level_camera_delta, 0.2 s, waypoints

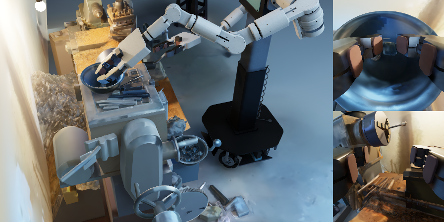R -35 1372 2050, -74 -3 -68, -67 21 72, 101. L -310 1116 1456, -76 62 -21, -27 -1 96, 27. Base. Head 0 35. Camera 2258, 0 67 74, 100 0 0

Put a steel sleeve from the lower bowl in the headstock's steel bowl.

R500500500 L487504495498503502499 B500500500 E500500
